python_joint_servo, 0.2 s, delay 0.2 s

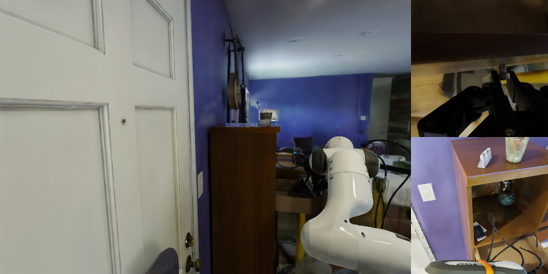R joints -87 46 -1 -76 46 135 51, 815 112 -458, 32 50 -81, 90 9 42, 15. Camera -625 97 100, 87 48 -13, 48 -88 -3
arm.servo_j([-1.526, 0.805, -0.021, -1.331, 0.795, 2.363, 0.889])
arm.gripper.move(0.015)

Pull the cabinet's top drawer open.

arm.servo_j([-1.562, 0.828, -0.008, -1.287, 0.803, 2.301, 0.855])
arm.gripper.move(0.000)
